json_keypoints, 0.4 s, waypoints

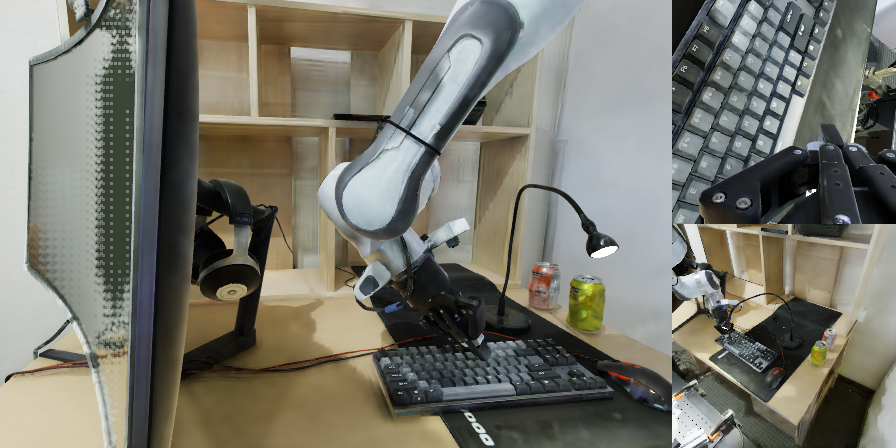R 431 122 91, -28 -63 -72, -82 -24 53, 0. Camera 23 414 351, 97 -16 -15, -16 -99 1
{"arm": {"points": [465.2, 197.3, 178.3, 439.6, 124.0, 86.2, 423.3, 119.2, 96.7]}}

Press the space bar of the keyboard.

{"arm": {"points": [463.7, 190.6, 177.1, 441.9, 113.2, 87.5, 425.3, 108.7, 97.6]}}
